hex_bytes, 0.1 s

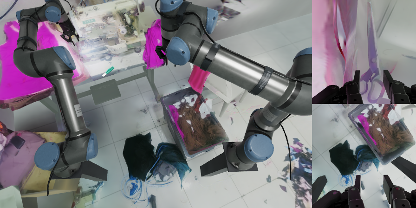R 76 690 553, 8 100 -2, 97 -9 -22, 35. L -557 984 966, 15 97 -17, 78 -1 62, 36. Camera 1049, 1 90 44, 100 -1 0

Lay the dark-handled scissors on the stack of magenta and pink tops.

8008008008008008009AA80B83487A8087E57F4969
